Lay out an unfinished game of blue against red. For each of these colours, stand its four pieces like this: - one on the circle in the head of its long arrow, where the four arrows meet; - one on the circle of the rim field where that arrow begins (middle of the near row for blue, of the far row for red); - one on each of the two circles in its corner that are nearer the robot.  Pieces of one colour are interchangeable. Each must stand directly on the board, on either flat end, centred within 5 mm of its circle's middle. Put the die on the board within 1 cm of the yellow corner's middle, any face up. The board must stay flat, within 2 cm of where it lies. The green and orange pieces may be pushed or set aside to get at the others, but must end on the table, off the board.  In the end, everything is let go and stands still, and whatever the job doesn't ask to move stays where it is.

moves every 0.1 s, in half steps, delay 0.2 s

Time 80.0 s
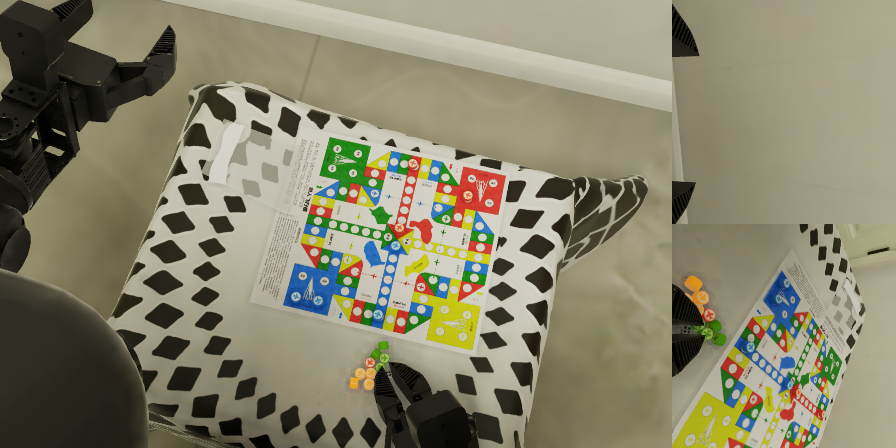C569 R515738298468557575592499540007e569632248 L447695392538527589592499461095e398659258

R500482500
R502468499
R502460499
R502472499e522478490
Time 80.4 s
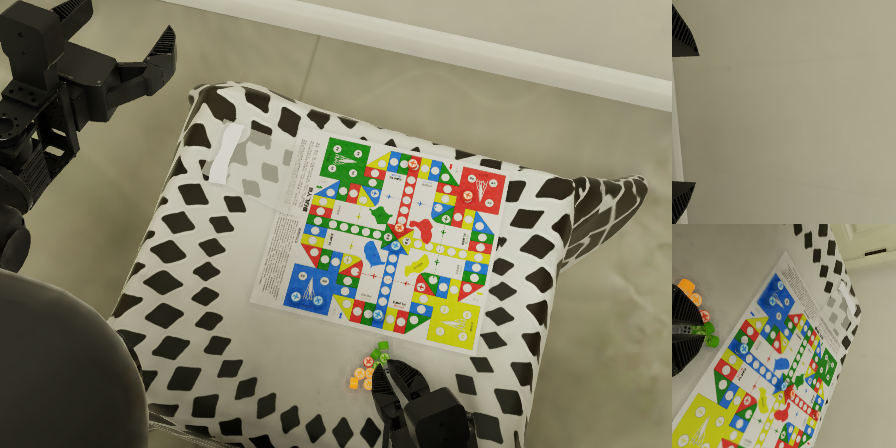C569 R514735299467557575592500540007e570630248 L447695392538527589592499461095e398659258

R502490499e512492487
hold
hold
hold
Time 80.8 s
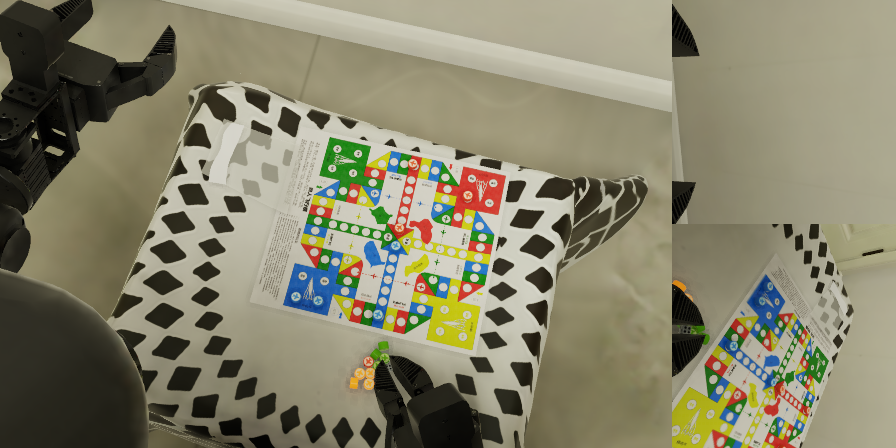C569 R515731299467557575592499540007e573627248 L447695392538527589592499461095e398659258

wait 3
R518496515
R539490530
R557490545502498499494
R561496548
R549498539
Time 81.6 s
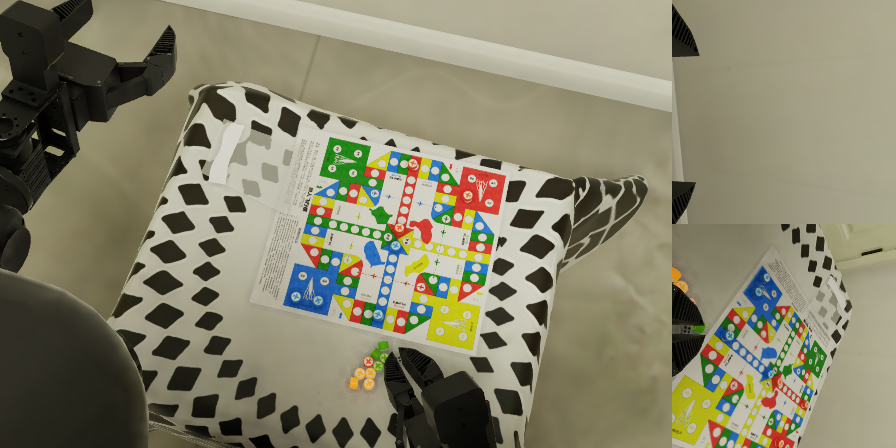C569 R519730302466557574591500541007e575625247 L447695392538527589592499461095e398659258

R540504534
R535510530500498500494
R531510527
R523508521e499506492
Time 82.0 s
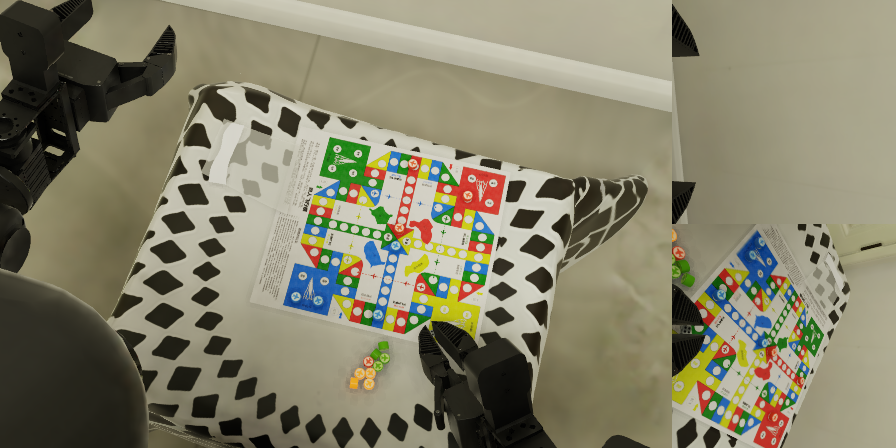C569 R528731309465557574591500542007e576623247 L447695392538527589592499461095e398659258

R517506517e498508490
R517506511
R512508508
R507512506
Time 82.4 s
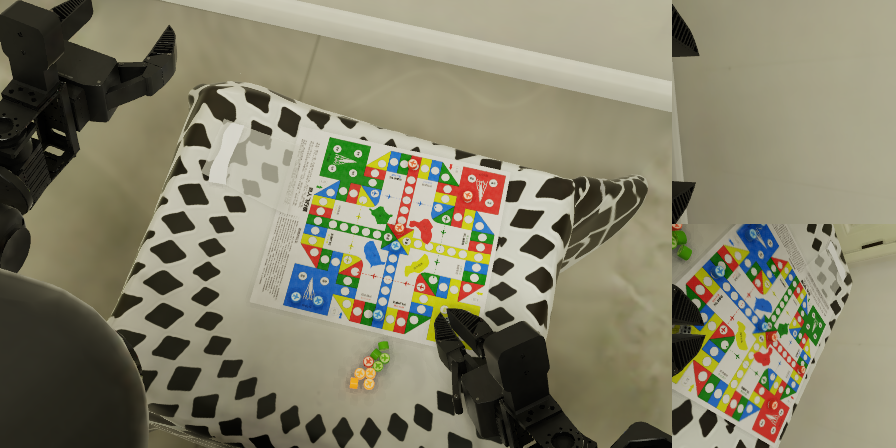C569 R532732313465557574590500543007e576624246 L447695392538527589592499461095e398659258

R505512507
R505512507
R505512507
R502506506
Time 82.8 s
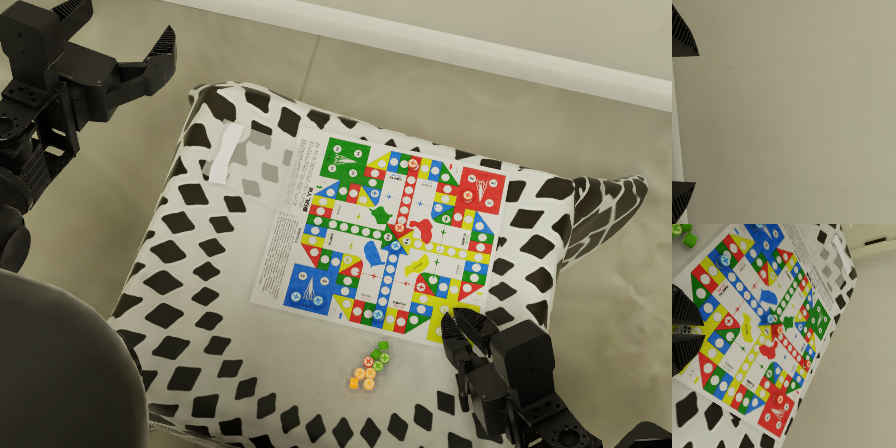C569 R534735313465558574590500543006e575625246 L447695392538527589592499461095e398659258

hold
hold
hold
hold
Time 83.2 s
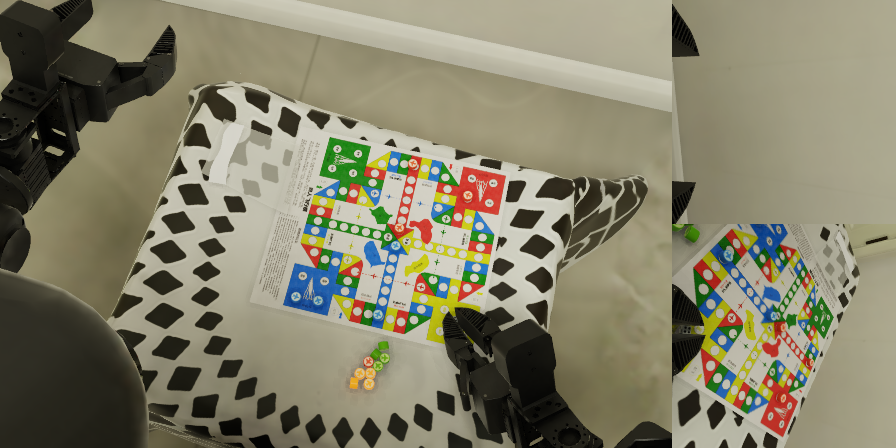C569 R534736314465558574590500543006e574627246 L447695392538527589592499461095e398659258

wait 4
R501504497500498500494
R504508494
R504508494500500500508
R500508496
R499504498500500500514
R500500500500500500512
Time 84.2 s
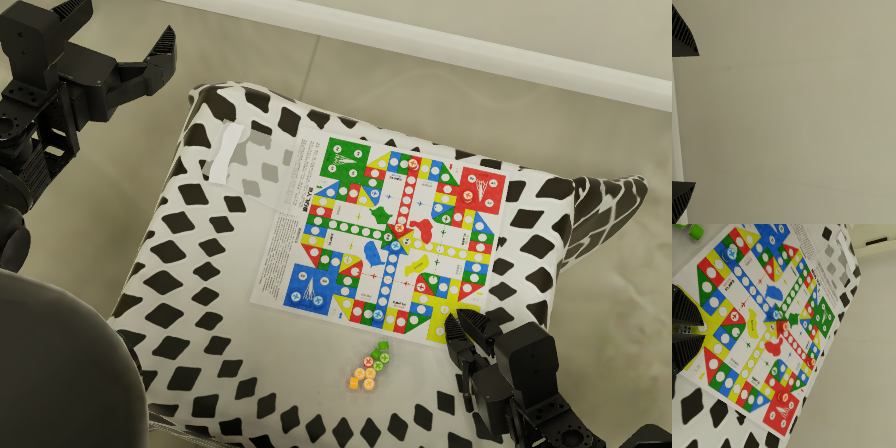C569 R535737314465557574590500543007e574627246 L447695392538527589592499461095e398659258

R500496500500500500509
R499492498
R501480497
R505470496
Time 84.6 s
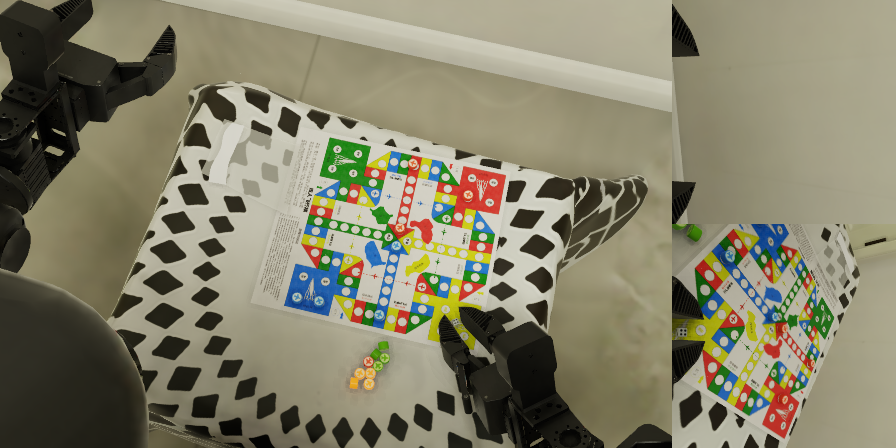C569 R534737314464557574590500543017e574627246 L447695392538527589592499461095e398659258

R494474496489494493500
R482482492479490489500
R466480496474488486500
R461486493471488485500
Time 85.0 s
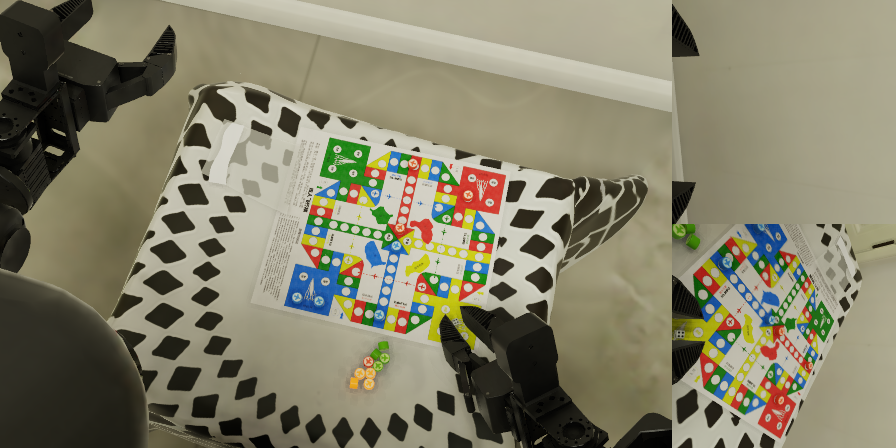C569 R534733313465562570589500545017e577620248 L447695392538527589592499461095e398659258

R457488493472486483500
R456492491472486483500e496460540
R453494490472486483500e486470544
R455496493474486482500
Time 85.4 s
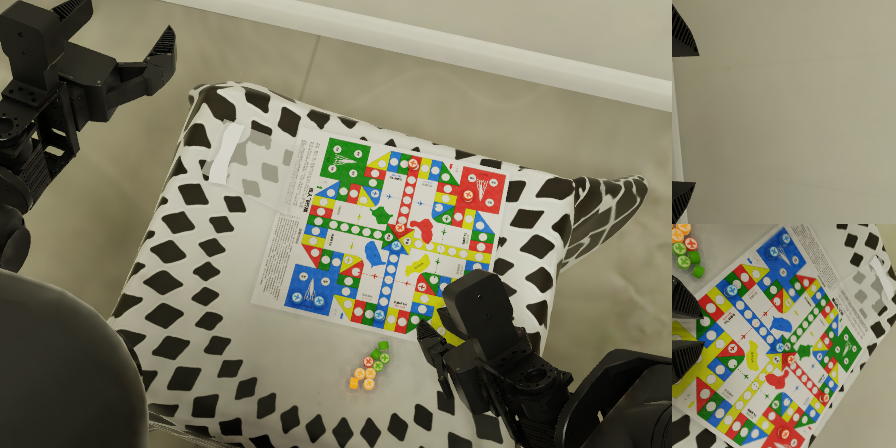C569 R527731311468580552585499553017e579609256 L447695392538527589592499461095e398659258

R454498496476484481500
R457500495475486479500
R459502494474486478500
R460504496477486479500
